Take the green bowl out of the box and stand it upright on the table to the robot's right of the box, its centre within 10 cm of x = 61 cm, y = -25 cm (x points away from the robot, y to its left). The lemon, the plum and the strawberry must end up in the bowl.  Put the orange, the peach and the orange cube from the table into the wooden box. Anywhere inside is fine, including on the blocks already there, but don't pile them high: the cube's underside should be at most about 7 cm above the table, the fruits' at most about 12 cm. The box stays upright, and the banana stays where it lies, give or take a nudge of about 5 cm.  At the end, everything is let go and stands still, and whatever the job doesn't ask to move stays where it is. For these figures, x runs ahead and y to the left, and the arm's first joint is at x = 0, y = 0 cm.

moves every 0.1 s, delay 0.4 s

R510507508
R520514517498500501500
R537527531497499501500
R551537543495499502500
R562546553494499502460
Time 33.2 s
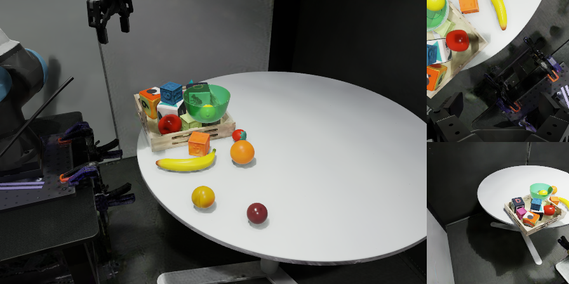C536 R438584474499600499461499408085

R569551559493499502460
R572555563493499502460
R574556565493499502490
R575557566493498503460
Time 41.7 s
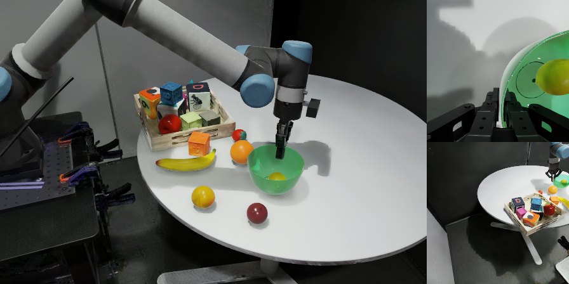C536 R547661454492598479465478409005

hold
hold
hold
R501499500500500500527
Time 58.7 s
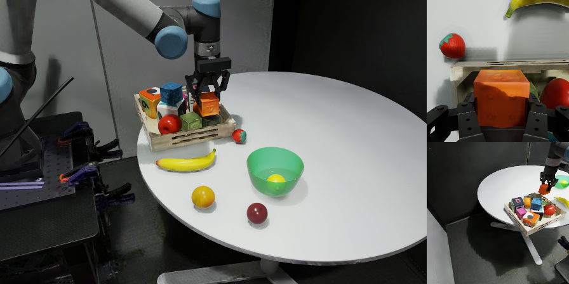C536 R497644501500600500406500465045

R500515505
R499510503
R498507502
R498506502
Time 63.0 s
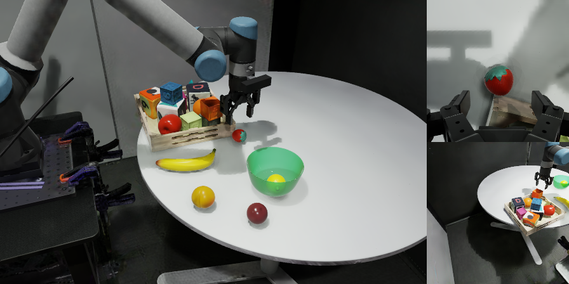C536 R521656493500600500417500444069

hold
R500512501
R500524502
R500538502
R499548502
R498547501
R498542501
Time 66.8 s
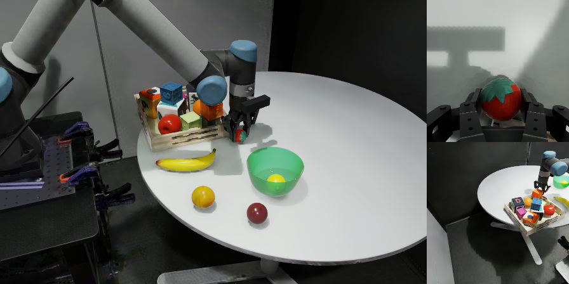C536 R521672493500600500417500444040

R501475494
R507459477500499500490
R513446460500498500490
R519441442500496500490
R523440428501495500490
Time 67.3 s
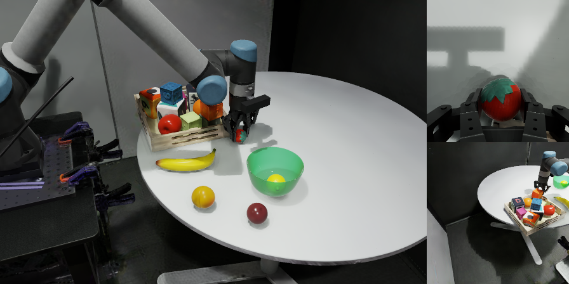C536 R521672493500600500417499444040

R526442419501495500490
R527445413500494499490
R529455408500494499490
R530464404500494499490
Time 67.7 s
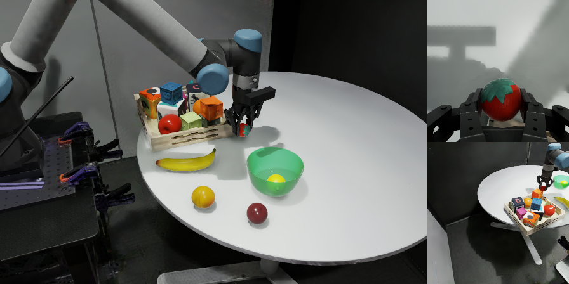C536 R523661485499600500418499443040

R527496412500495499490
R524525420500495500490
R517552442500496500490
R511571461
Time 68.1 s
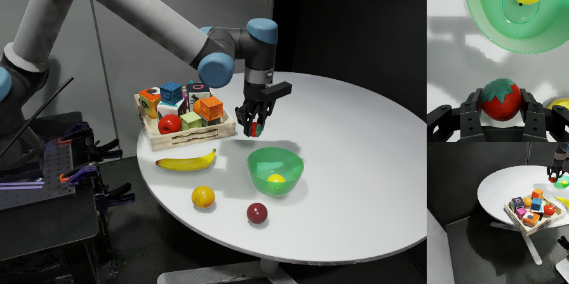C536 R530648465499600500421500439040

R506569477
R503561487
R501548493
R499538496
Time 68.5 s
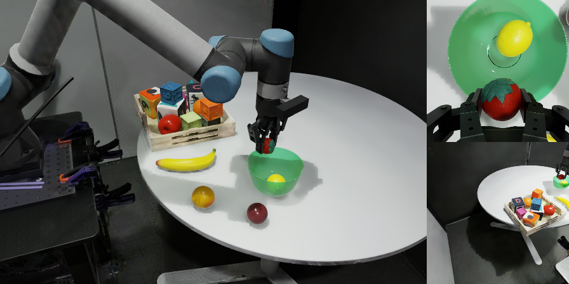C536 R536651446500600500423500436040

R499526498
R498517498
R498511499
R498507499
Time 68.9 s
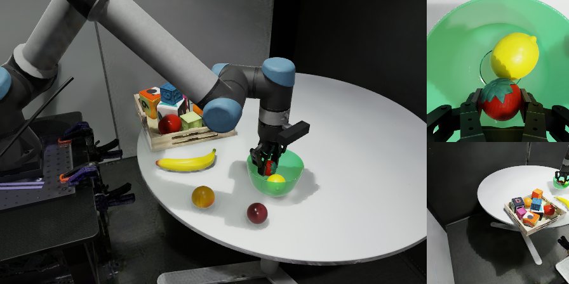C536 R537665442500600500424500435040

R498505499
R498504499
R498504499
R499503499
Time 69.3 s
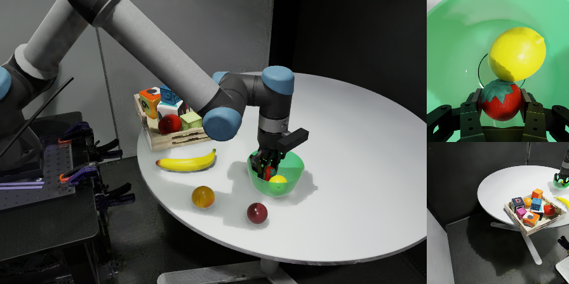C536 R537670442500600500424500435040

R499501499
hold
hold
hold
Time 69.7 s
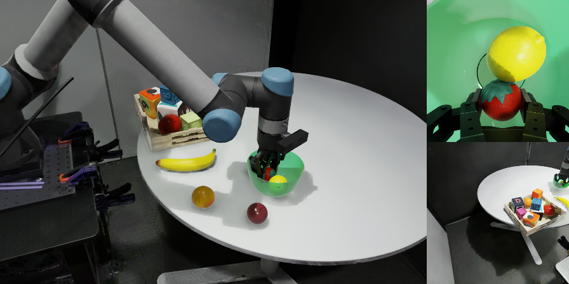C536 R537671442500600500424500435040

hold
R501499500500500500515
R501499500500500500515
R501499500500500500515
R501499500500500500515
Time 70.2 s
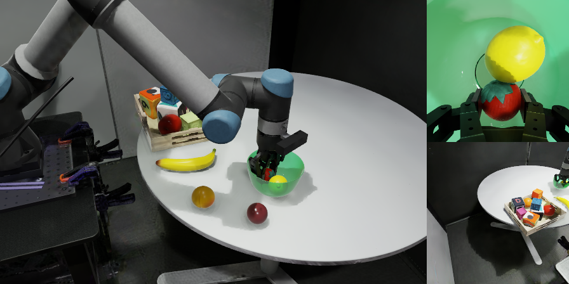C536 R537671442500600500424500435040

R501499500500500500515
hold
hold
hold
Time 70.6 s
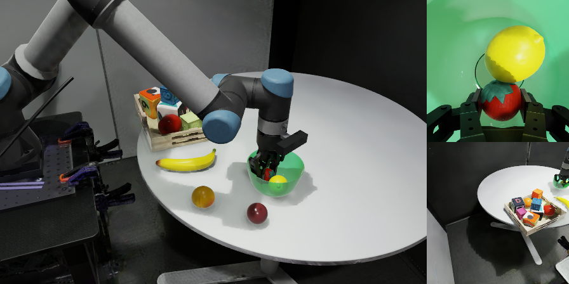C536 R537671442500600500424500435046

R500485500
R499470499
R497445490500504500500
R494425481500507500500
R487429456500516499500
R481440435500524499500
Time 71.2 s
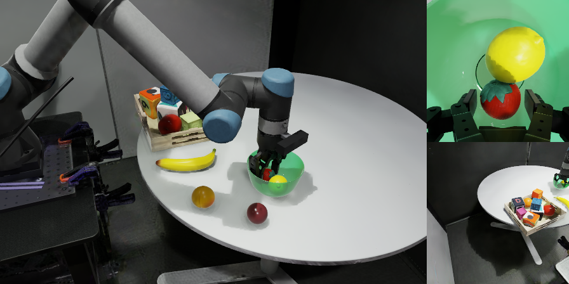C536 R537671442500600500424500435054

R476466417499530499522
R472489407500534499522
R474507417500531500522
R477518430500526500522
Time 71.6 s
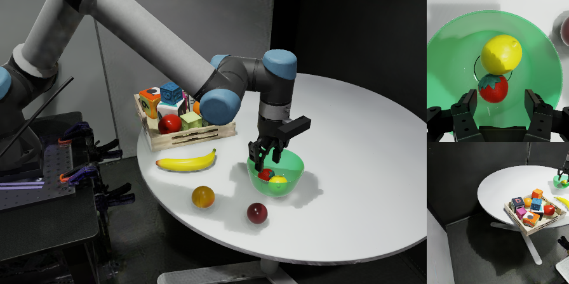C536 R536656437499600500420500440054

R484517453500518500514
R490514471500511500500
R494509485500506500500
R496506493
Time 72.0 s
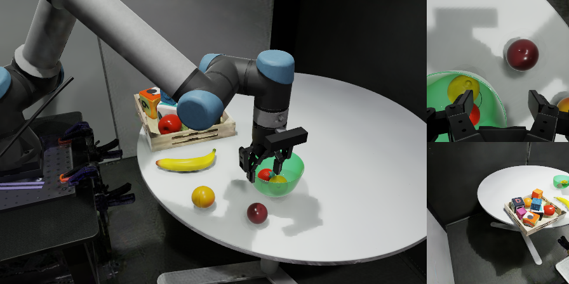C536 R530651417500600500408500462069

R497504497
R498504499
R498503500
R499502500
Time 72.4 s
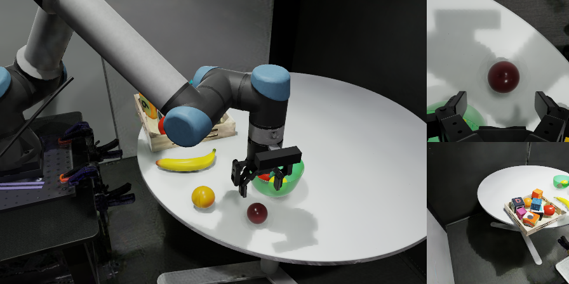C536 R527654408500600500404500473076

hold
hold
hold
hold
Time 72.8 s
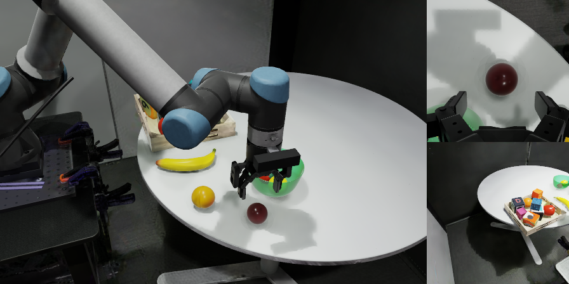C536 R527655407500600500404500474076

R500513499
R499527497
R499540497
R499549498
R500546499
R500541499
R500529500
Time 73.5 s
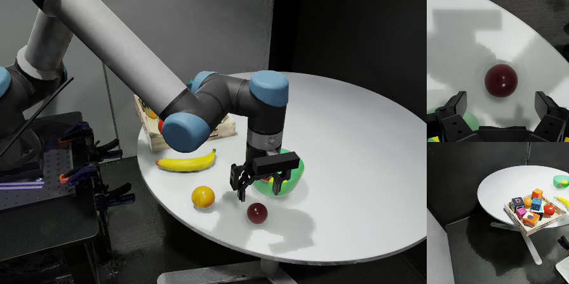C536 R526658407500600500404500474076

R500518500
R500510500
R500505500
hold
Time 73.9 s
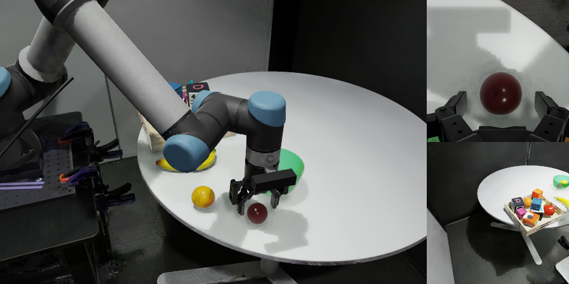C536 R526668407500600500403500474076

hold
hold
R500498500
R500498500
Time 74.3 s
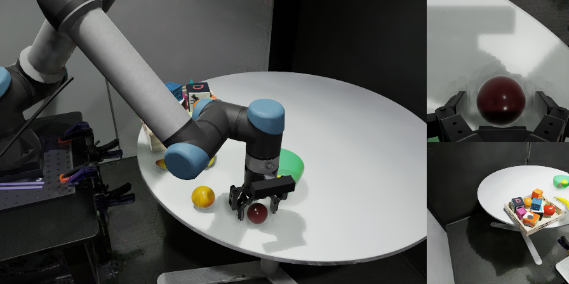C536 R526672407500600500404500474076

hold
hold
hold
R500498500
R500498500
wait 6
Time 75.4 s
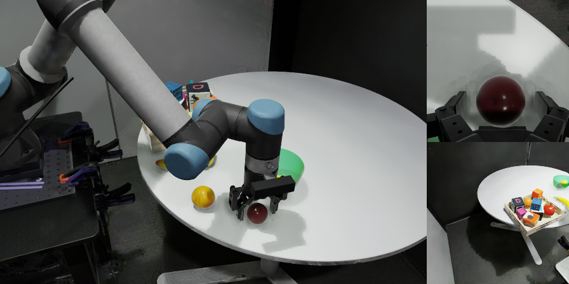C536 R526672407500600500404500474076

R500500500500500500460
R500500500500500500460
R500500500500500500460
hold
R500500500500500500460
R500500500500500500460
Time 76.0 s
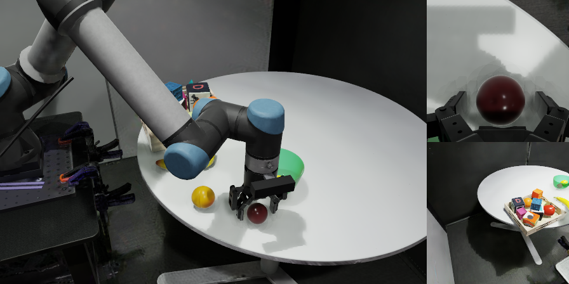C536 R526672407500600500404500474076

R500500500500500500460
R500500500500500500460
R500487500500500500460
R500474500
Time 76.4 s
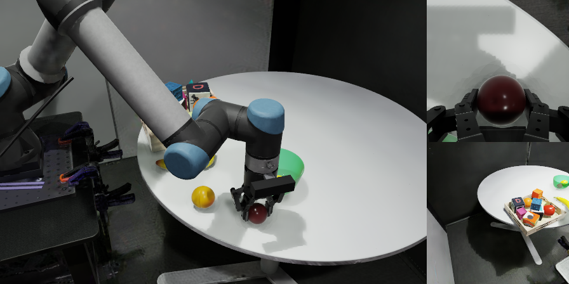C536 R526672407500600500404500474048

R503451504
R505432508
R514422522499499500490
R521418536
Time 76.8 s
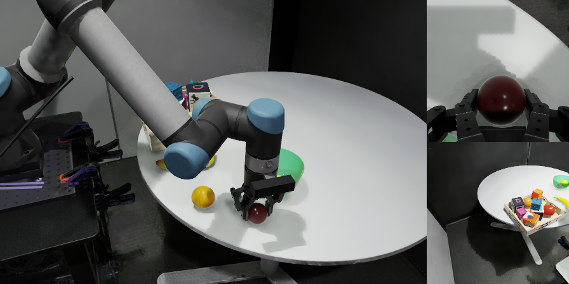C536 R526671407500600500404500474048

R532433555499498500490
R539449570500497500490
R544477579500496500490
R547499584500496500490
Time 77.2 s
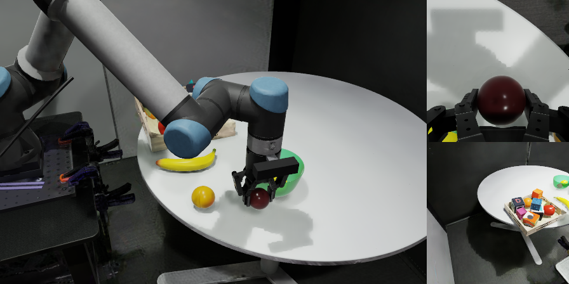C536 R527658409500600500404500474048

R539527571500497500490
R531549558
R520553539
R513551524
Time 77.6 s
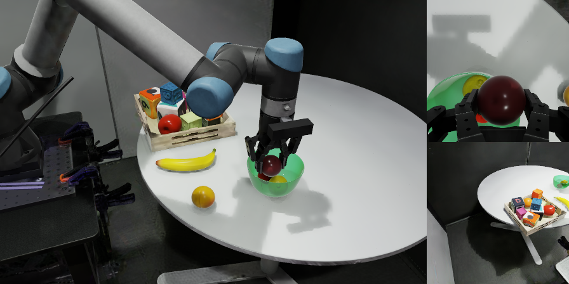C536 R536645423500600500404500472048

R507542513
R504533507
R503523504
R501516503
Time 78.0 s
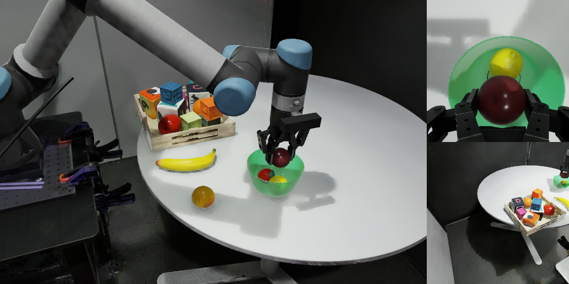C536 R543653437499600500405499470048

R501510503
R500507503
R500506503
R500505503
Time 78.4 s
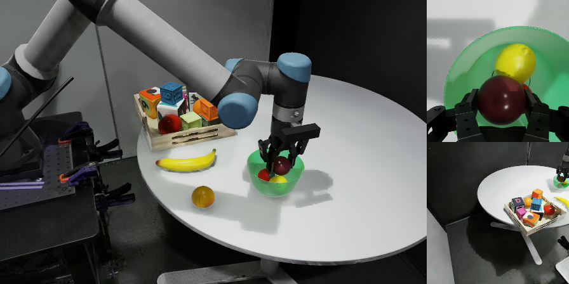C536 R545661439500600500405500470048

R500504502
R500503502
hold
hold
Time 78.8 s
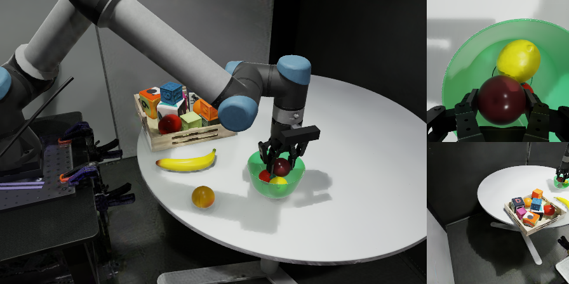C536 R545662439500600500405500470048

hold
hold
hold
hold
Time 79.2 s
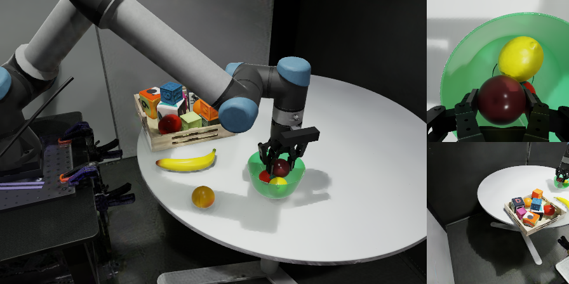C536 R545663440499600500405499469048

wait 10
R500499499500499500514
R500499499500499500513
R500499499500500500513
R500499499500500500513
R500499500500500500513
hold
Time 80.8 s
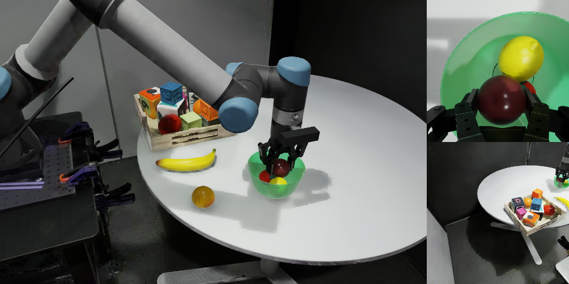C536 R545663440499600500405499469048

hold
hold
hold
hold
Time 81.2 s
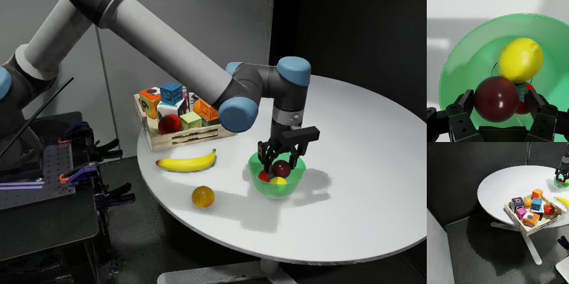C536 R545663440499600500405499469061

R498487499
R496474498
R476462491
R456455484
R433462476500500500522
R417471471500500500522
R406484467500500500522
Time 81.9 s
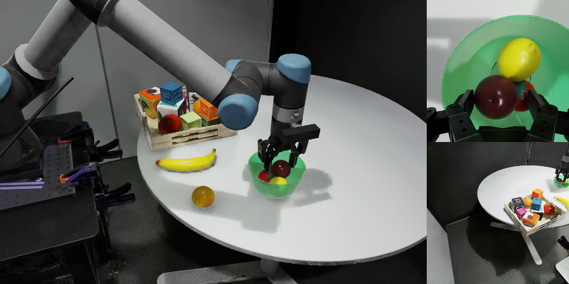C536 R545660440500600500405500469061

R400494465500500500522
R399502465500500500514
R400508466
R415514471
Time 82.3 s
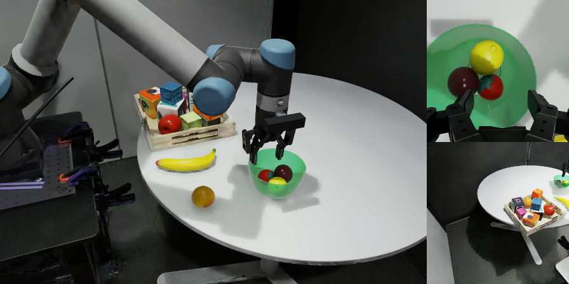C536 R531650435500600500405500469065

R429518477
R452515485
R470512491
R483507496
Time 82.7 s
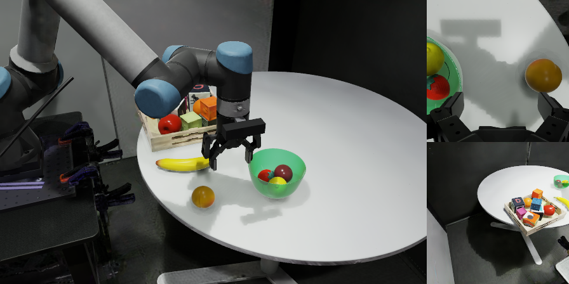C536 R508649426500600500405500469083

R491505498
R495503499
R497502500
R498502500
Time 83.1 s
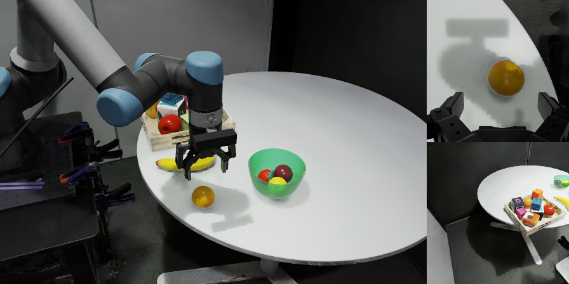C536 R494653422500600500405500469083

hold
hold
hold
hold
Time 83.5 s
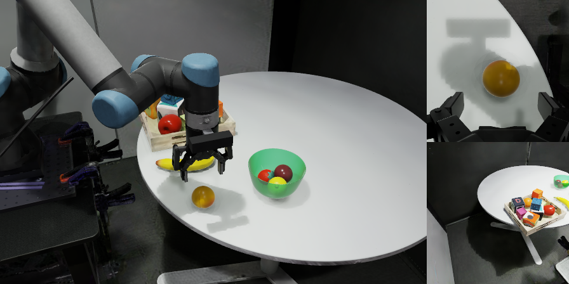C536 R493653421500600500405500469083

R501515499
R501531497
R501543497
R500551498
R500549499
R499544499
R499532500
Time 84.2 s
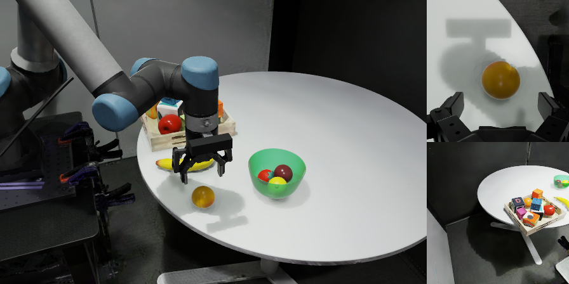C536 R493656421500600500405500469083

R499521500
R499512500
R499507500
R499504500
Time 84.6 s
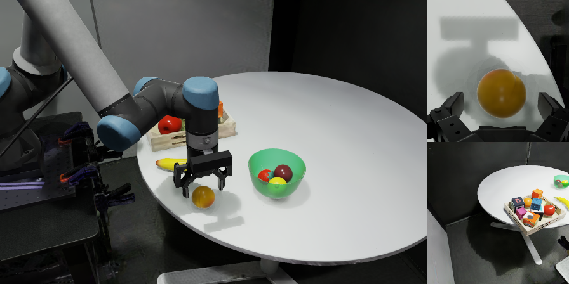C536 R493667420500600500405500469083

R499503500
hold
hold
hold
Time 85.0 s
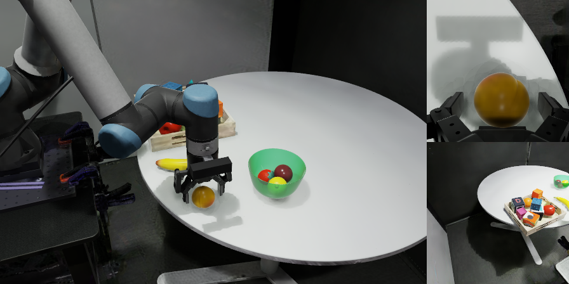C536 R493671420500600500405500469083

hold
hold
R500499500500500499460
R500499500500500499460
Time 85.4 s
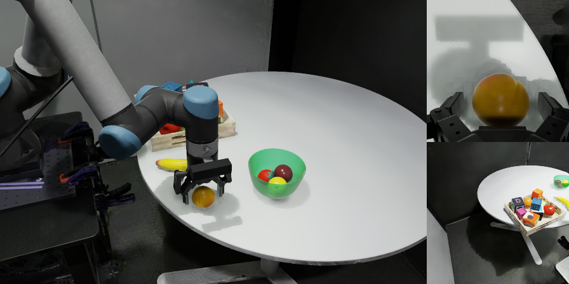C536 R493672420500600500405500469083

R501499500500500499460
hold
R501498500500500500460
R501498500500500500460
R501499500500500500460
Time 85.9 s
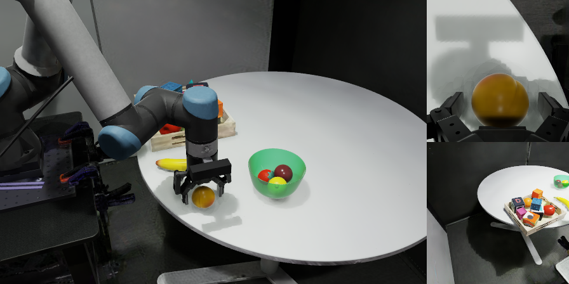C536 R493672420500600500405500469079

R501499500500500500460
R501499500500500500460
R500486505
R500473509
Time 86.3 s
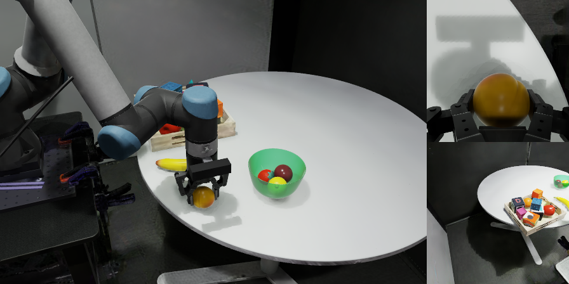C536 R493672420500600500405500469054

R497460532500498500490
R495452554500496500490
R493452576500494500490
R491455592501493500490
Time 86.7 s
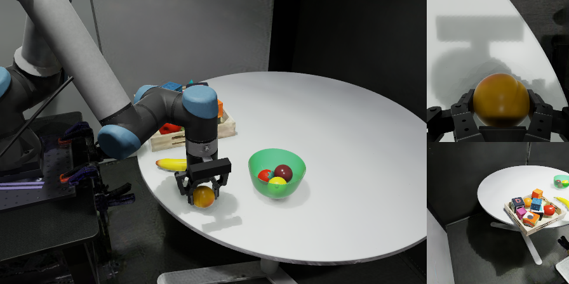C536 R493671421500600500405500469054

R489460601501492500490
R488463607501492500490
R487466609500492501490
R486467610500492501490
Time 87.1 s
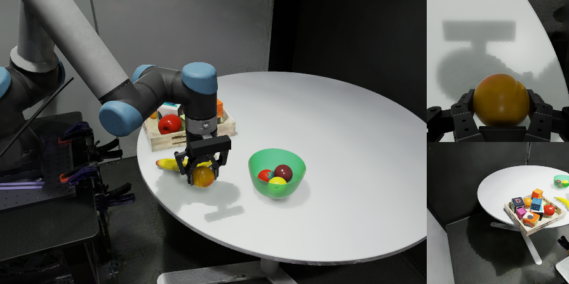C536 R492660431501600500406500466054

R486468611500492501490
R487467611500491500490
R488468611500491500490
R488468611500491500490
